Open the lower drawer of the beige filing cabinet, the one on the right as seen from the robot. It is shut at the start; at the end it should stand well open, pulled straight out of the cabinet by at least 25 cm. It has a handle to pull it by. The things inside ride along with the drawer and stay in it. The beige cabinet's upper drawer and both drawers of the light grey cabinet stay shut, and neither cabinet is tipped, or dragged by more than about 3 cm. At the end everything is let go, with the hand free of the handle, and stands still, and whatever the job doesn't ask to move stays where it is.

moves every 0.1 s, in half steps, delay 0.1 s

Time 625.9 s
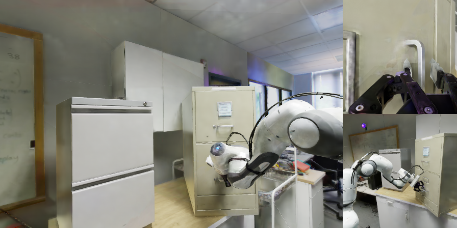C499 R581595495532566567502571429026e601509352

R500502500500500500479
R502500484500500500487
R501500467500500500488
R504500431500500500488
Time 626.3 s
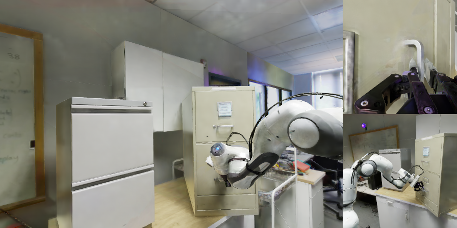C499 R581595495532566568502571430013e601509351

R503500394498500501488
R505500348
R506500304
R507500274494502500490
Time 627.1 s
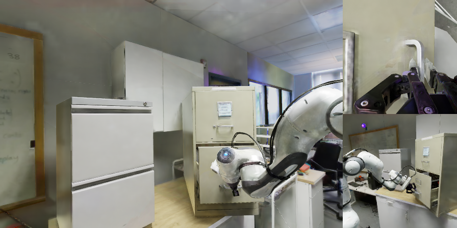C499 R582595468532566568502572430013e608501331

R508498256
R507498276
R506498293
R507498330
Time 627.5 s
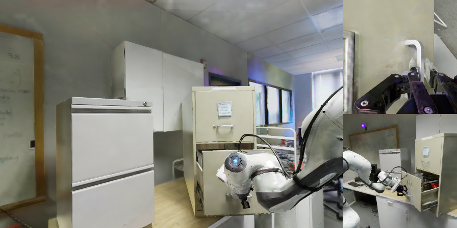C499 R582595442533566568502571430013e617499311

R504498361
R504498401
R503498429
R502498449
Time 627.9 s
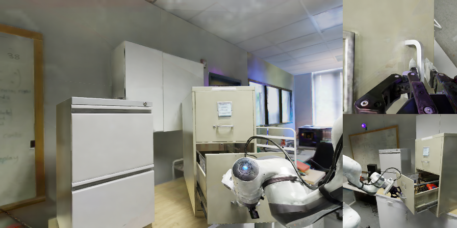C499 R583595428533566568501572430013e624501298

R503496460
R503496462
R503496462
R503496462
R503496462
R503496462497500499524
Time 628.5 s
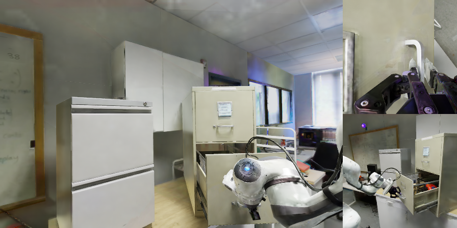C499 R583595427532566568501572430013e625502297

R503496462497500499524
R503496462497500499524
R507500465497500497515
R511500474497500497508
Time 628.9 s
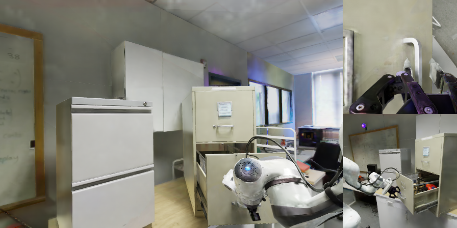C499 R582594425532566568501572430033e626502295

R511500485
R507500495
hold
R500502504
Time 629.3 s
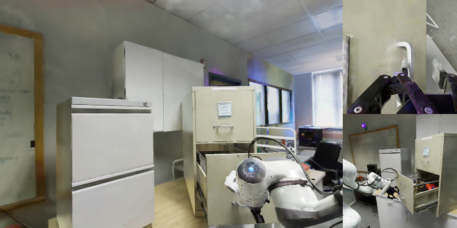C499 R583594421532566568502571430037e628504292

R498502505
R498502505
R498502505
R495494498
R491486489
R484472477
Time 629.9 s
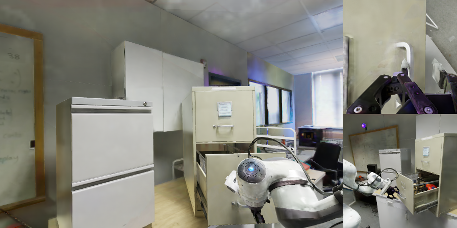C499 R583594421533567567502571429037e629504291

R477456466
R478450464
R481450465
R489460474
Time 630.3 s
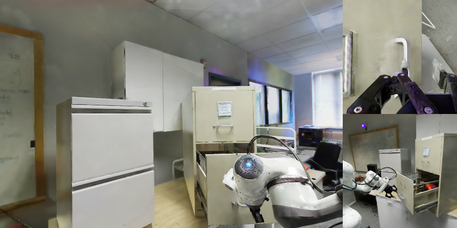C499 R580591417533567566502570428037e631505289

R492470482
R498480490
R500488494
R499492498
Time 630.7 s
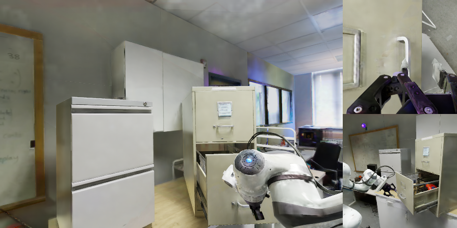C499 R579587414533567567502570429037e634507286

R499494498
R499494498
R499494498
R499494498
hold
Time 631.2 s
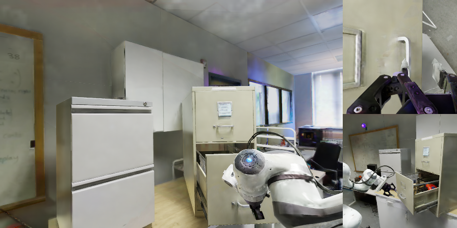C499 R579586414533567567502571429037e634507286

hold
hold
hold
hold
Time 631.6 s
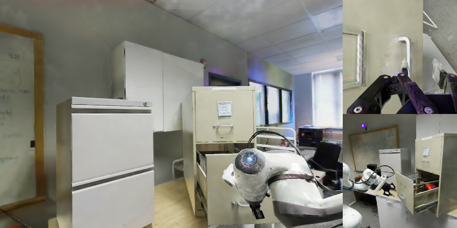C499 R579586414533566567502571429037e634507285

hold
hold
hold
hold
